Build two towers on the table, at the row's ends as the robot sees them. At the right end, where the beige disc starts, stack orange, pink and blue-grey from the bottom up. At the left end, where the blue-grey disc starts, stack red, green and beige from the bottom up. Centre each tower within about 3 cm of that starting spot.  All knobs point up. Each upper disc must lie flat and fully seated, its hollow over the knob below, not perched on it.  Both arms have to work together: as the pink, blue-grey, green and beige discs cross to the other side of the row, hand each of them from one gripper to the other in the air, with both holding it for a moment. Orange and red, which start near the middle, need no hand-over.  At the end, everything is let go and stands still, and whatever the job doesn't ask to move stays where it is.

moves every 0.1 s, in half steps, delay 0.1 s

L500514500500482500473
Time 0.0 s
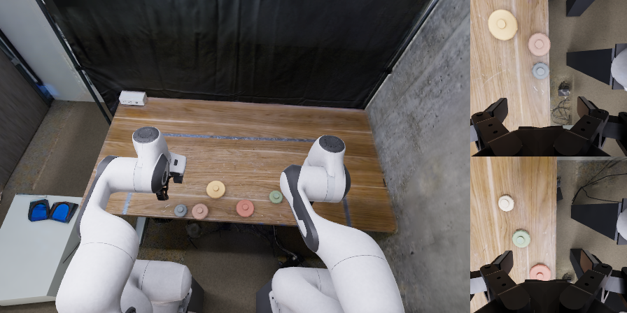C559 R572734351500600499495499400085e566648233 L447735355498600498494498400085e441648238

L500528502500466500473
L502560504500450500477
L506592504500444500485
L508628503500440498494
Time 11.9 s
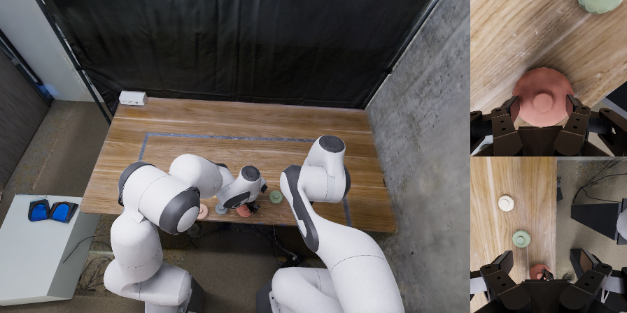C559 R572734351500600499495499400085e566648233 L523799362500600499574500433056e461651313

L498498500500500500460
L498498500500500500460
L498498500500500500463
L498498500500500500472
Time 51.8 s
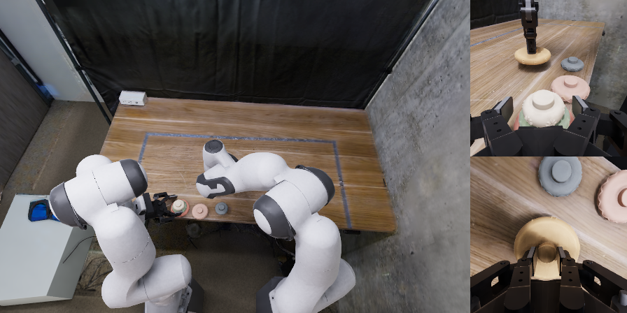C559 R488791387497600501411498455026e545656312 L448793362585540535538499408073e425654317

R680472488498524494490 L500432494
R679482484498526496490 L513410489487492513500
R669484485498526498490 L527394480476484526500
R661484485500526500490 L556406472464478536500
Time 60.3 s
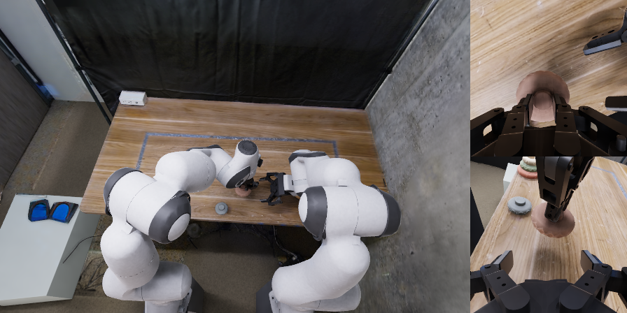C559 R536784376421560515502477597085e571647303 L520780379500600500589500455025e456647307

R460488495478558537500 L506496506
R468490496478556537500 L506498504
R476492498480550531500 L504500502
R482494499482544527500
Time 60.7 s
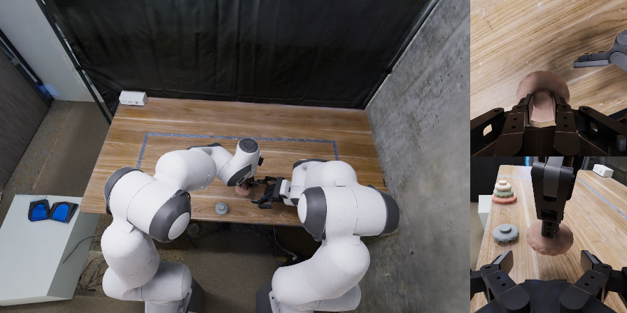C559 R529783375418547532531490594085e571647303 L520780380500600499589500455025e456648308

R490496503487530519500
R496496504493518511500
R500496506496510506500
R503496508496508504500
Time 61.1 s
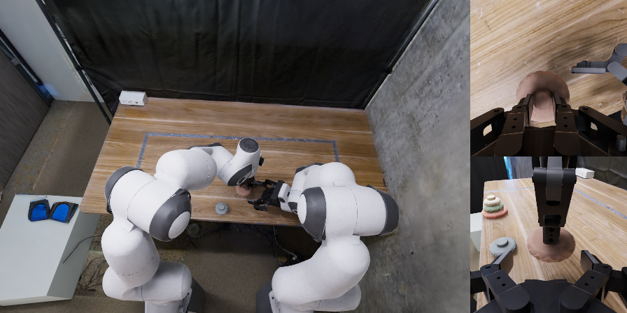C559 R527783374418541540543498590085e570647303 L521780379500600499589499455025e456648308

R503498508496508504500
R502498506498508502500
R502498504498506502500
hold
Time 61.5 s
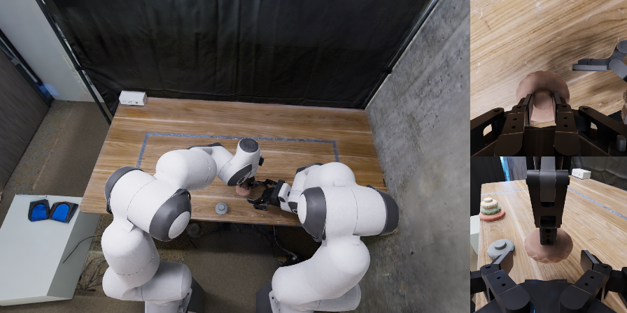C559 R528782375419541542545499589085e570647303 L521780380500600499589499455025e456648308

hold
hold
hold
hold
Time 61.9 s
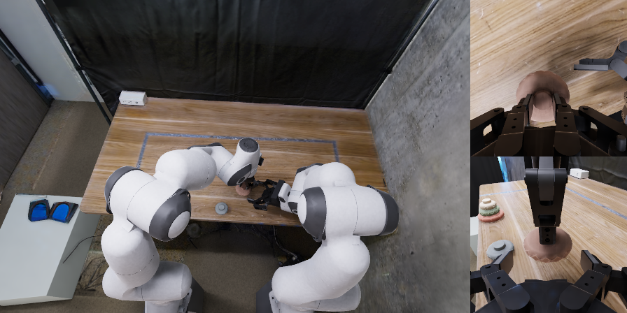C559 R528782375419541543546500589085e570647303 L521780380500600499589499455025e456648308

R490502505
R481504511
R469506518
R463510522
R464514524
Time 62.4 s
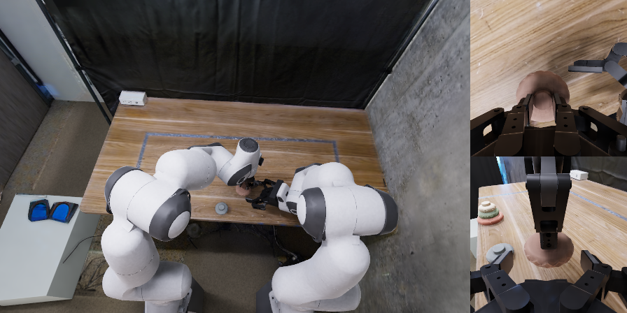C559 R525782376419540543547500588085e570647303 L521780380500600499589499455025e456648308

R473518520
R479524519
R483528519498498494500
R481528519498498494500
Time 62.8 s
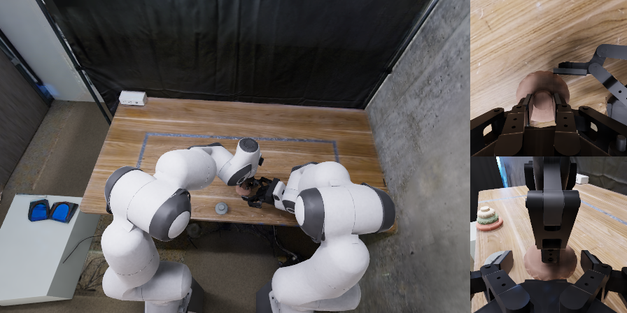C559 R521780377418538544547500588085e569647304 L521780380500600499589499455025e456648308

R481530519497498492500
R479530519497498492500
R479528519499498492500
R483528517499498492500
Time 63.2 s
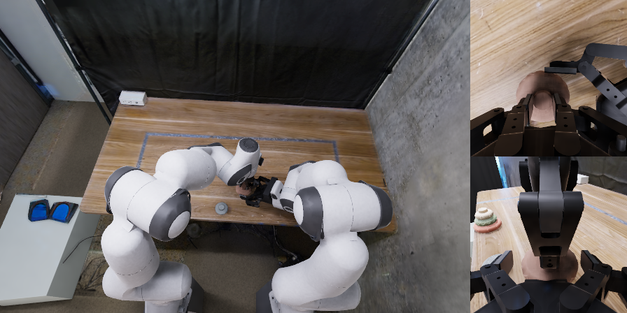C559 R519781379418538544547501588085e568648305 L521780380500600499589499455025e456648308

R489528513499496492500
R495526510499496492500
R497526510499498492500
R499526508499498492500
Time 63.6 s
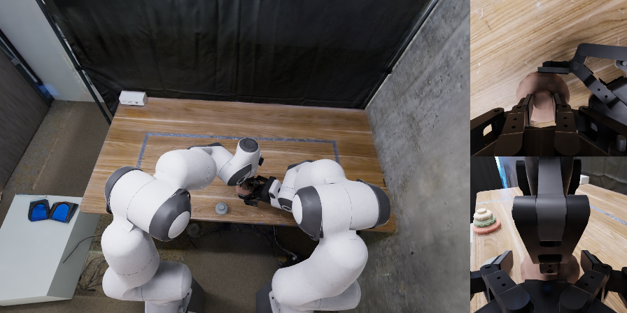C559 R517781379418538544547501588085e568648306 L521780380500600499589499455025e456648308

R499526508499498492500
R497522508500498494500
R496516506500498496460
R500510504502498498460
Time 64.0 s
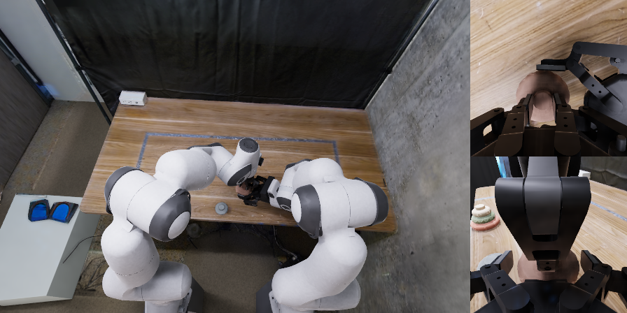C559 R517784380419540543547501588083e567649307 L520780379500600499589500455025e456648308

R504504502502500498460
R504500500502500500460
R506500500502500500460 L504498500
R506500500502500500460 L504498500
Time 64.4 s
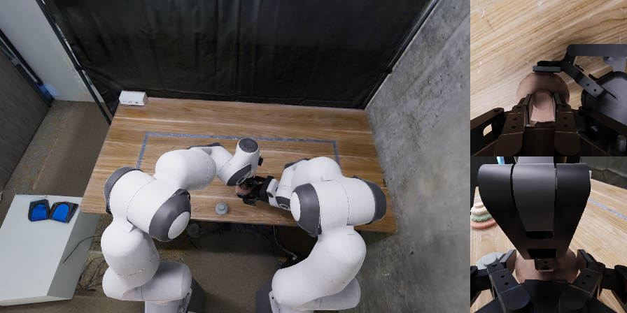C559 R516784381419541542546500589075e567649309 L520780380500600499589500455025e456648308

R506500500 L504498500
R506500500 L504498500
R506500500 L504498500
R506500500 L504498500
R506500500 L504498500
R506500500 L504498500
R506500500 L504498500
R506500500 L504498500
R506500500 L504498500
R506500500
R504500500
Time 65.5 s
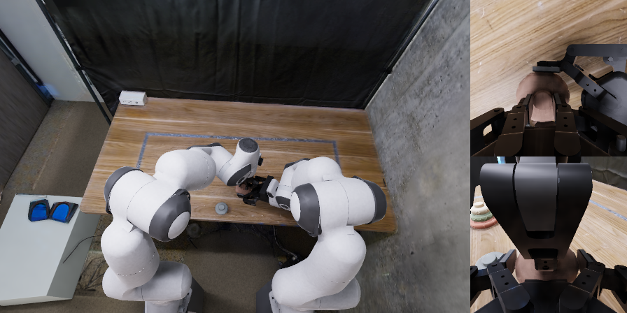C559 R517784381419541542546500589075e567649309 L520780380500600499589500455025e456648308

R504500500
R504500500 L504498498500500500519
R504500500 L504498498500500500519
R504500500 L504498498500500500519
L500502500500498500512
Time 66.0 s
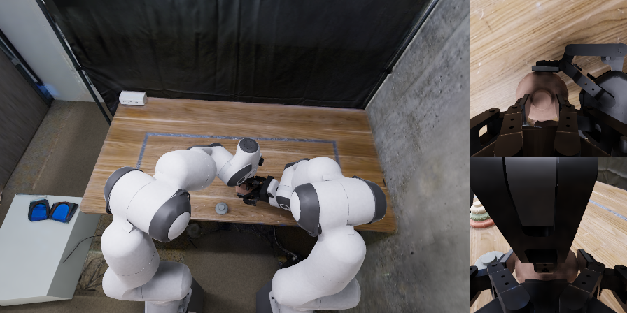C559 R517785381419541542546499589075e567650309 L521779379500600499589500454036e456648308

R500496500 L492506503
R496492500 L488510503
R496492500 L488512503
R496492498 L490512503
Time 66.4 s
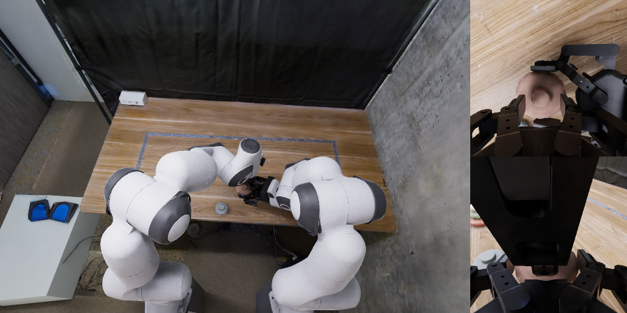C559 R517785381419541543546499589075e567650309 L521778379500600500589500454044e456647307

R498494498 L494510500
R500494498 L498508498
R500494498 L502506498
R500494498 L504502498
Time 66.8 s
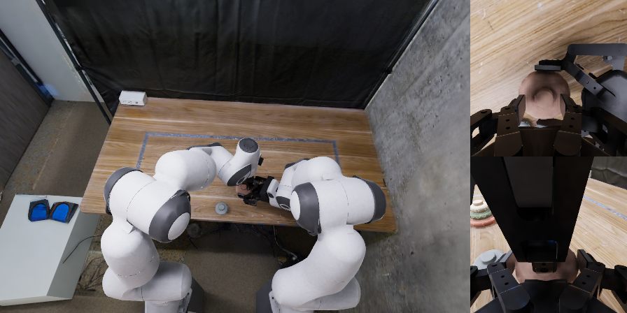C559 R517785381419541542546499589075e567650309 L520780380500600499589500455044e456647307

R500494498 L504494500
R500494498 L504486500
R502496498 L504472500
R502496498 L502458500
